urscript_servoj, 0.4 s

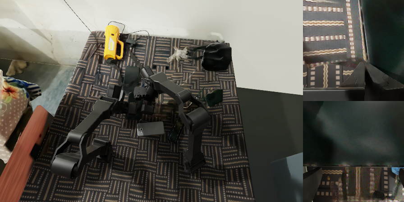R joints 36 107 77 -49 -13 -54, 289 46 73, 1 29 -96, 100 2 1, 85. L joints -9 62 30 -28 7 -8, 249 151 75, 48 -19 -86, -9 -98 17, 0. Camera -164 -16 897, 50 3 -87, 10 -99 2
servoj([0.6242, 1.8761, 1.3422, -0.8517, -0.2313, -0.9443]) # right
rq_move(2) # right
servoj([-0.1536, 1.0777, 0.5201, -0.4822, 0.1173, -0.1416]) # left
rq_move(255) # left

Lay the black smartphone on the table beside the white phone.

servoj([0.8408, 1.9580, 1.3717, -0.7862, -0.2578, -0.8588]) # right
servoj([0.2098, 0.7491, 0.3522, -0.7055, 0.2448, 0.0749]) # left
